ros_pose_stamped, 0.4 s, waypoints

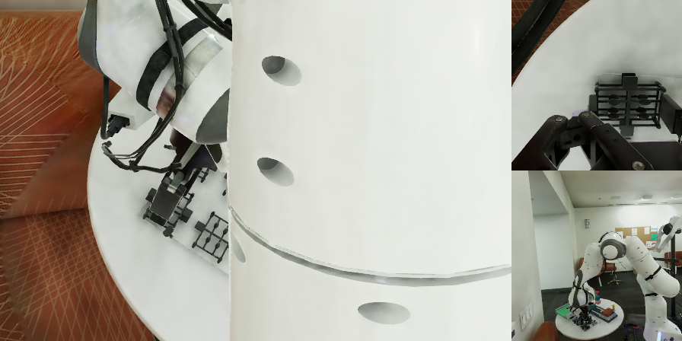R 462 -148 25, 0 0 -100, 77 -64 0, 62. Camera 0 197 702, 52 -50 -69, -30 -86 40
pose: {position: {x: 0.4618, y: -0.1481, z: 0.0251}, orientation: {x: 0.905, y: 0.425, z: -0.001, w: 0.001}}
gripper: {position: 0.0620}

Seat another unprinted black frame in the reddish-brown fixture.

pose: {position: {x: 0.4529, y: -0.1523, z: 0.0519}, orientation: {x: 0.904, y: 0.428, z: -0.002, w: 0.000}}
gripper: {position: 0.0214}
